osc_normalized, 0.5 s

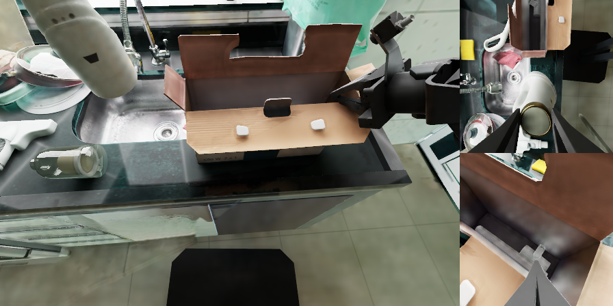R 494 -173 218, 59 48 -65, 65 -76 2, 0. L 467 214 450, 10 -31 -95, -99 -10 -7, 34. Base. Camera 217 25 491, 49 0 -87, 1 -100 1

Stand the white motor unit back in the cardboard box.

[0.000, 0.000, 0.000, 0.000, 0.000, 0.000, 1.00, 0.078, -0.395, 0.084, 0.035, 0.020, 0.013, 1.00, 0.000, 0.000, 0.000]
